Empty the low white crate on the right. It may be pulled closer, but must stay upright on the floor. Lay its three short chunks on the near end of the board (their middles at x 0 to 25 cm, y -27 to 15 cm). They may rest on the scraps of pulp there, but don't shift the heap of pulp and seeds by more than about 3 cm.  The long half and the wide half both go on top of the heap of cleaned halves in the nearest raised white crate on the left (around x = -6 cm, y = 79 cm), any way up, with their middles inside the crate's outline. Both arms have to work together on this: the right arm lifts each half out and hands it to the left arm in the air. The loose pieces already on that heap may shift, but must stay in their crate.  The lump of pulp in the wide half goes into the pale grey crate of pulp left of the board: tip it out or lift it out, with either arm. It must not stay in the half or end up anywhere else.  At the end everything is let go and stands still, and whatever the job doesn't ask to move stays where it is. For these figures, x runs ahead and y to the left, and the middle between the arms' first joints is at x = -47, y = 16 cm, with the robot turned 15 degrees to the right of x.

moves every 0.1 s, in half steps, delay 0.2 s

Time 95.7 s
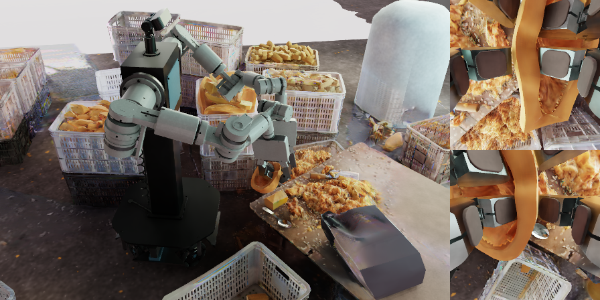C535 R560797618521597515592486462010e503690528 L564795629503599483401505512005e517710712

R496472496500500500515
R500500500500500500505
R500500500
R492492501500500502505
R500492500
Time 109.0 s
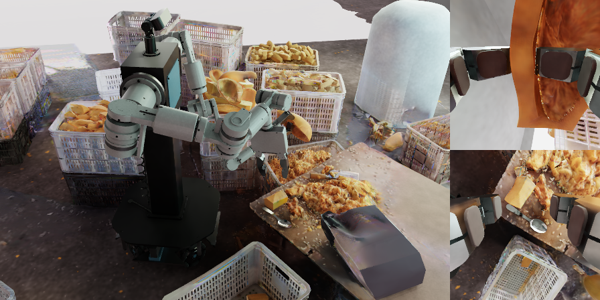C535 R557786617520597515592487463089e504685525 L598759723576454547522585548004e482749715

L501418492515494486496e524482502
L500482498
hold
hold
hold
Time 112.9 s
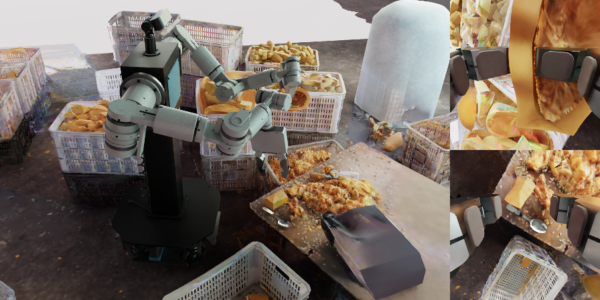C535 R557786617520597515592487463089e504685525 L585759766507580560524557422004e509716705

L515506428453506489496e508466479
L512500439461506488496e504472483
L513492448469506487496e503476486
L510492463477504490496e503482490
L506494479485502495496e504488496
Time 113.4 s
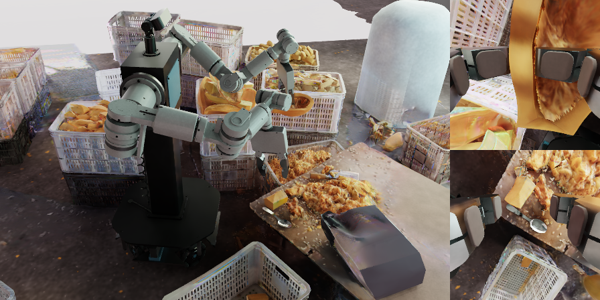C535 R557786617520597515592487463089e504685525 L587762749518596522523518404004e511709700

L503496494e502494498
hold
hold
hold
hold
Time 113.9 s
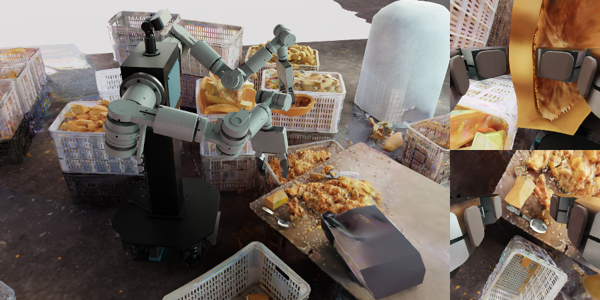C535 R557786617520597515592487463089e504685525 L588761746520597516522512403004e511707699

L504500500502502498496e498504498
L510500501506506497496e494514501
L518504498512514497496e490526505
L530506495518522494496e484538506
L535512486520528496496e481546508
L537516472522534496496e475554511
L541520452525542493496e467562511
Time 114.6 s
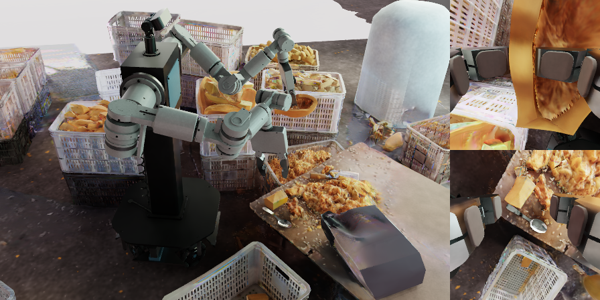C535 R557786617520597515592487463089e504685525 L594762744526594523507522403004e508714699

L533532428526548495496e459568510
L524544403524552498496e455568511
L518552376522558498496e451568511
L495566354520562502496e445568510
L473578334518564502496e439564508
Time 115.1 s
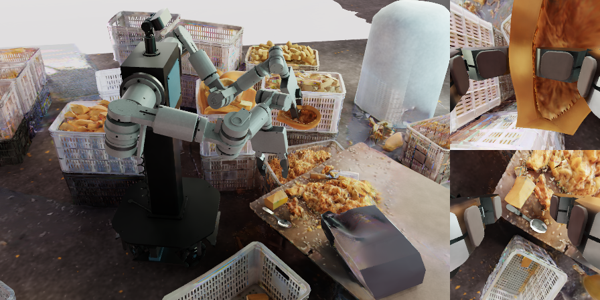C535 R557786617520597515592487463089e504685525 L603770722543586527466543416004e498730702

L453584316514566503496e434562507
L427588308511564505496e434556505
L405586311507562507496e434548505
L387582318505558508496e434544503
L381572335501552506496e438536502
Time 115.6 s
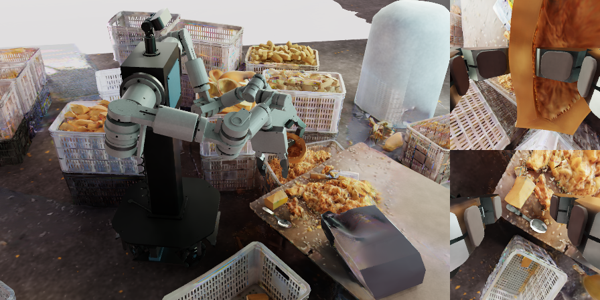C535 R557786617520597515592487463089e504685525 L589791675551586508424549456004e482745704

L379562357499546508496e444532504
L390548384499538508496e456522502
L415532414498528504496e466516501
L449518451498516502496e476510502
L480506480e490504499
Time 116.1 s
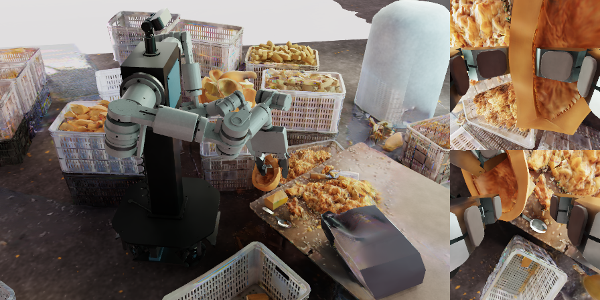C535 R557786617520597515592487463089e504685525 L562805641545589489411544488004e470752705

L495500494
hold
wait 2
R499504506500498502489
R497508512500494504489
R496510517502492504492
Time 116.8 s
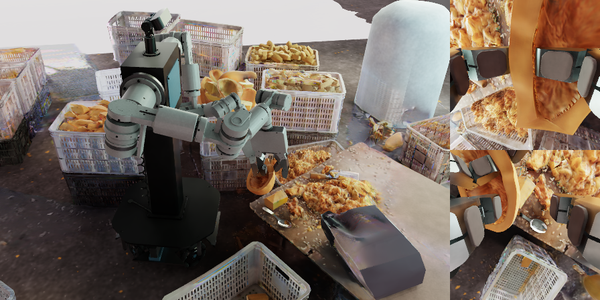C535 R557786617520597515592487464075e504685526 L560807639544589488410543490004e468753705

R492510521502490504493
R492512519501490506492
R494512521501490506492
R496516519502492504500
R497518514
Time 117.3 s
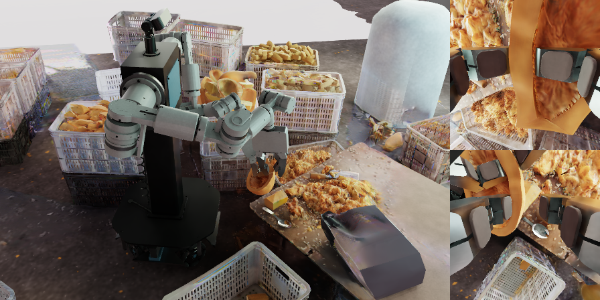C535 R556788622514597518596491472062e504686529 L560806639544589488410543490004e468753705

R499522508
R501524506
R502524504
R502524504
R500514502
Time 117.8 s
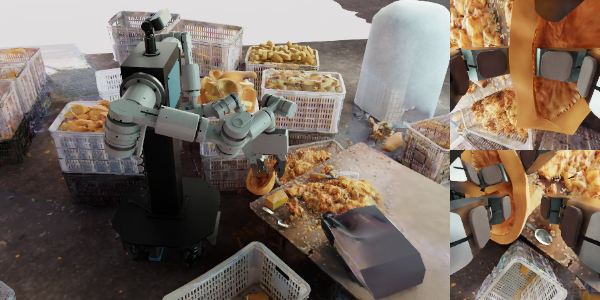C535 R556794625513597519596492473060e503689531 L559806639544589488410543490004e468753705

R500514502
R502516504
R500514504
R500514504
R500516502
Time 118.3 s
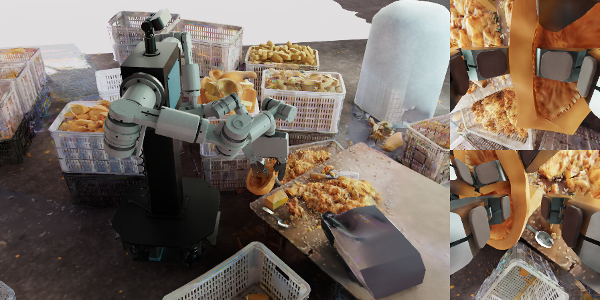C535 R557798625513597519596492473060e503691533 L559806639544589488410543490004e468753705

R500510502
R500504500500498502475
R500502500500498502476
R500500500500500500487
R500500500500500500486
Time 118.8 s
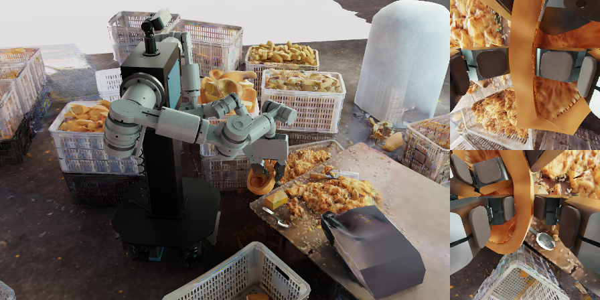C535 R556800626512597519596494474036e503692534 L560806639545589488411544490004e468753705

R500506500500502500490
R502510504
R500508502
R500506502
R500508502
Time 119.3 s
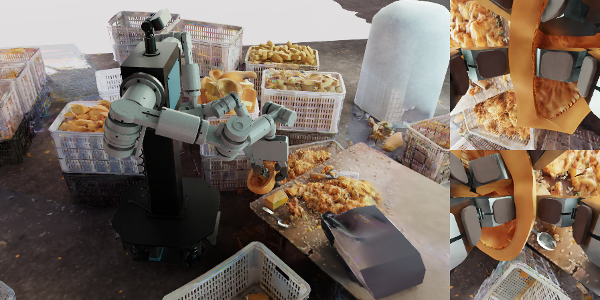C535 R556803625512597519596493474009e502693534 L561804637546588486411545490004e468753705

R500508504
R500508502
R500506502
R502506502500500500493
R502504502500500500495
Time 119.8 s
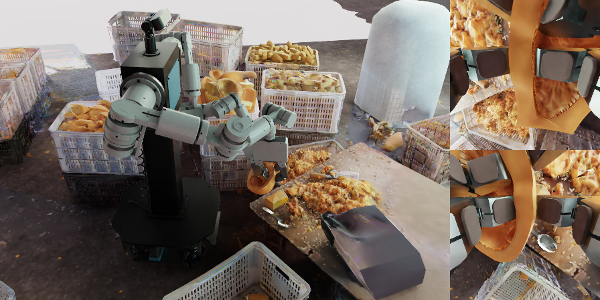C535 R556804626512597519596493474008e502694535 L560805638545588487411544490004e468753705

R500504502
R500504500
R500504502
R500504502
R500504502
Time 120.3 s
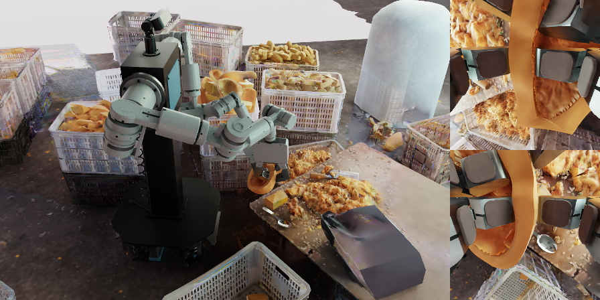C535 R557806626512597519596493474004e502694535 L561804637545588486411544490004e469753705

hold
R500504500
R500504500
R500504502
R500504502
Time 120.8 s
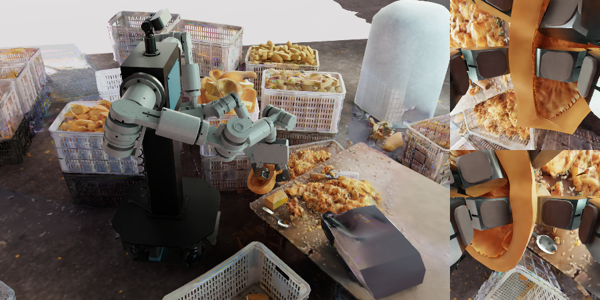C535 R558807626513597519596493474004e502695536 L561804637545588486411544490004e469753705

R500504502
hold
R500502500
hold
hold
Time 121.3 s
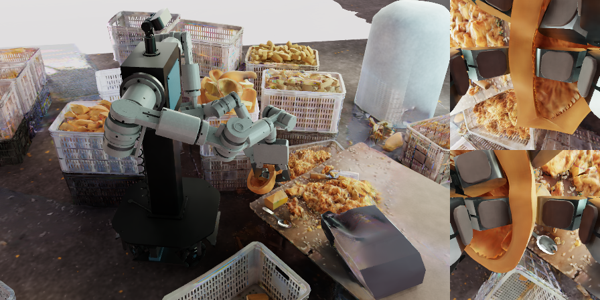C535 R558807626513597519596493474004e502695536 L560805637545588487411544490004e469753705

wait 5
L498498500500500500514
L496496500
L494490503500500500505
L492486503500500500491e526496518
L490482503e530494519
L496476504
L492476501500500500515
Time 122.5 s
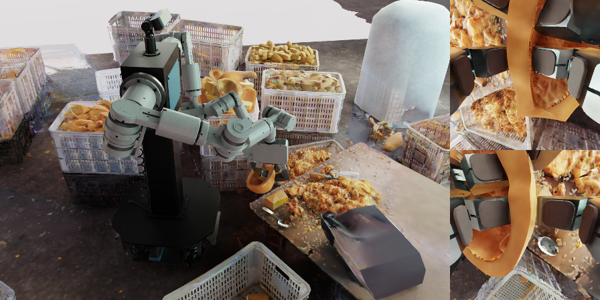C535 R556807628512597520597493475004e502695536 L558804640544589488410543490011e470753706

R500502498 L488476501500500500515
R500502496 L488474499500500500519
R500500500 L488476501500500500516e514494503
L488474501500502498526e517494506
L490474505500502498525
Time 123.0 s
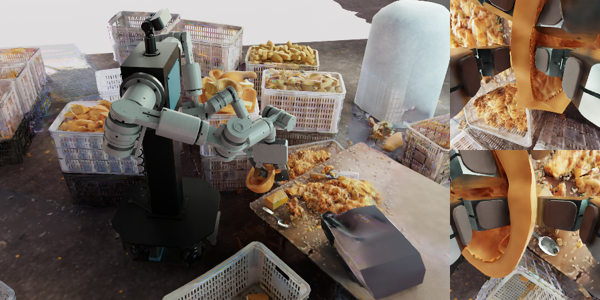C535 R557808626512597519596493474004e502695536 L555797640545589488411544489036e472752705

L488476503500500500506
L488474501
L492484499
L498496498500500500505
hold
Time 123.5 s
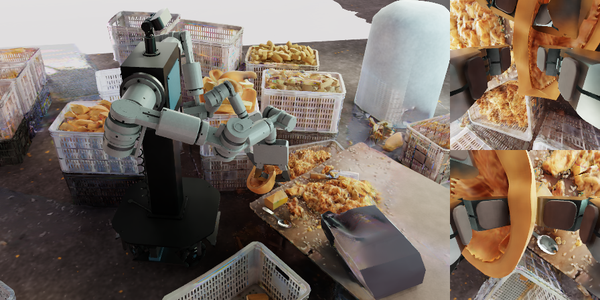C535 R557808626512598518596493474004e502695536 L553792641545589488411544490055e474750705

hold
hold
hold
hold
hold
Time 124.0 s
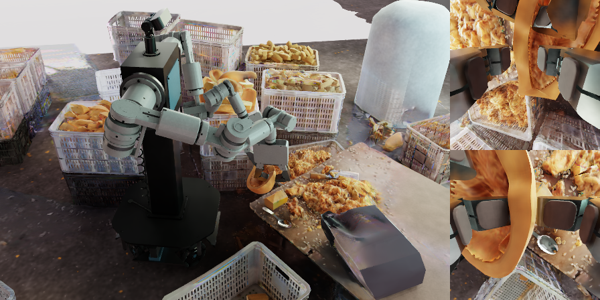C535 R557808626512598518596493474004e502695536 L552792641545589488411544490059e474750705

hold
hold
L502500500500500500505
hold
hold
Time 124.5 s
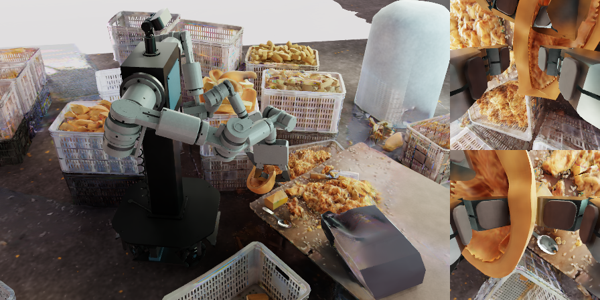C535 R557808626512598518596493474004e502695536 L553791641545589488411544490059e474750704

hold
hold
hold
hold
hold
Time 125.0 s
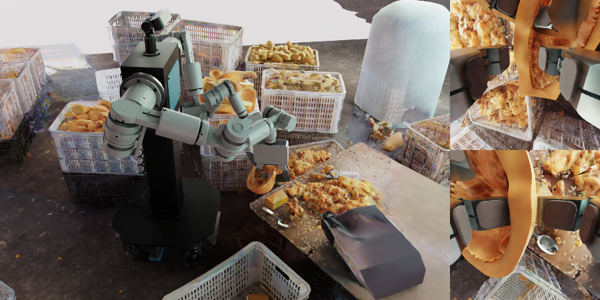C535 R557808626512598518596493474004e502695536 L553791641545589488411544490058e474750704

hold
L500500500500500500506
hold
hold
hold
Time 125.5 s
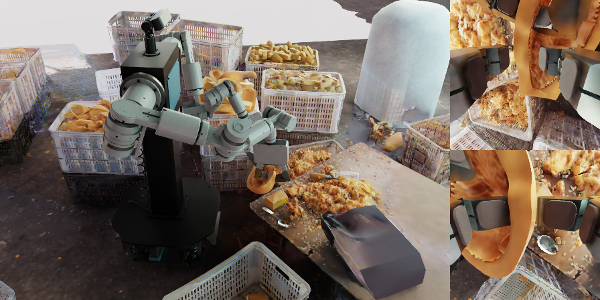C535 R557808626512598518596493474004e502695536 L553791641545589488411544490056e474750704

L500498500500500500505
hold
hold
hold
L500500500500500500506
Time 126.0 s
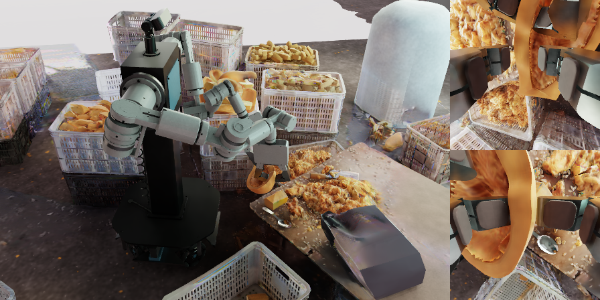C535 R557808626512598518596493474004e502695536 L553791640545588488411544490053e474750704

hold
hold
hold
hold
hold
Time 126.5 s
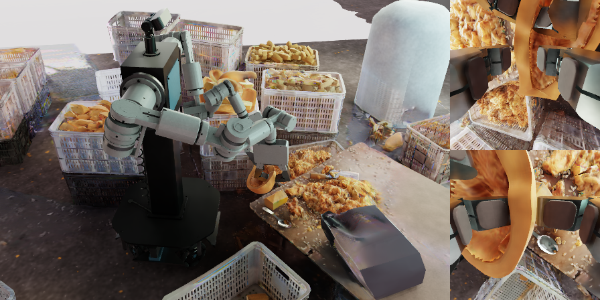C535 R557808626512598518596493474004e502695536 L553791640545588488411544490056e474750704

hold
hold
hold
L500500500500500500505
hold
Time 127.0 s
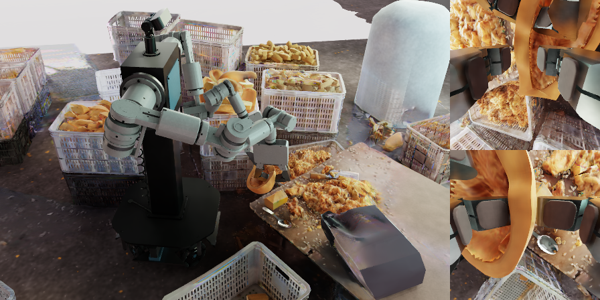C535 R557808626512598518596493474004e502695536 L553791640545588488411544490059e474750704

hold
hold
L500500500500500500506
hold
hold
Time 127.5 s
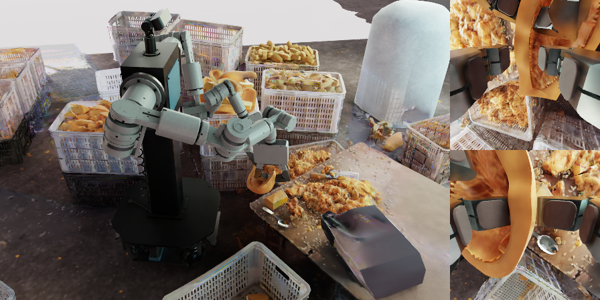C535 R557808626512598518596493474004e502695536 L553791640545588488411544490059e474750704

hold
hold
hold
hold
hold
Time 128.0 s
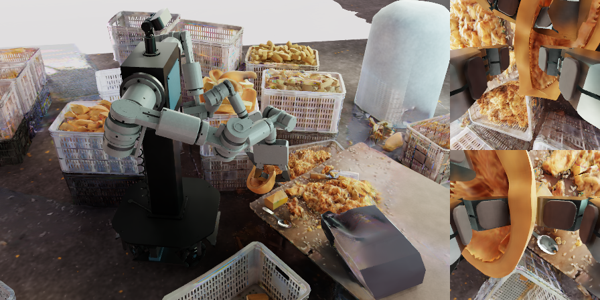C535 R557808626512598518596493474004e502695536 L553791640545588488411544490059e474750704

hold
L500500500500500500505
hold
hold
hold
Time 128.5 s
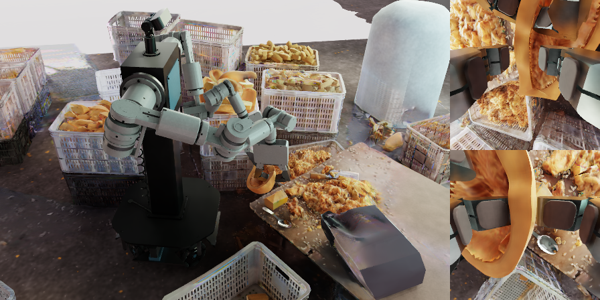C535 R557808626512598518596493474004e502695536 L553791640545588488411544490057e474750704

hold
hold
hold
hold
hold
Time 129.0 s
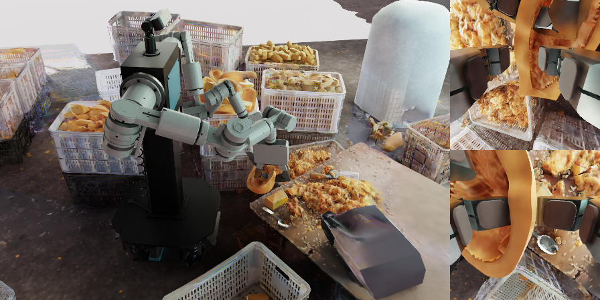C535 R557808626512598518596493474004e502695536 L553791640545588488411544490054e474750704

L500500500500500500506
hold
hold
hold
L500500500500500500505
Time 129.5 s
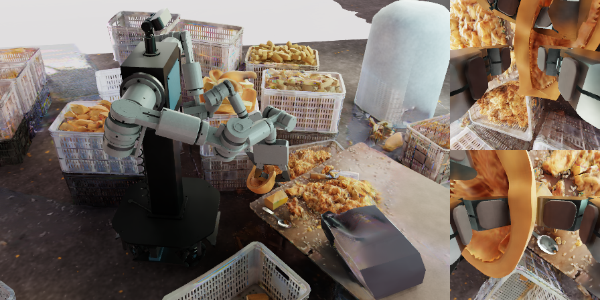C535 R557808626512598518596493474004e502695536 L553791640545588488411544490053e474750704

hold
hold
hold
hold
hold
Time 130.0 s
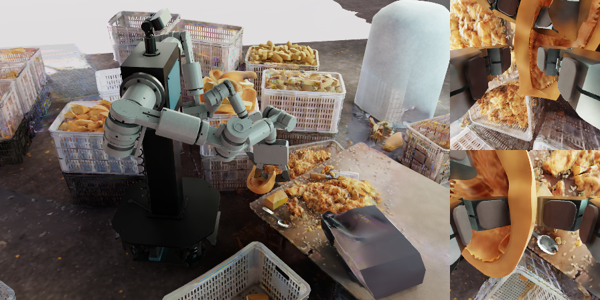C535 R557808626512598518596493474004e502695536 L553791640545588488411544490056e474750704

hold
hold
hold
L498502500500500500505
L500500500
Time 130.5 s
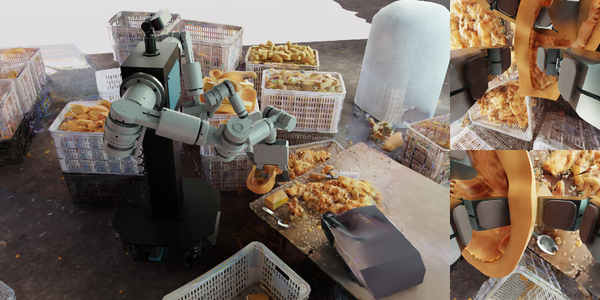C535 R557808626512598518596493474004e502695536 L553791640545588488411544490059e474750704

hold
hold
L504498500499504510506
L508494499498506520500
L518488500497506526500
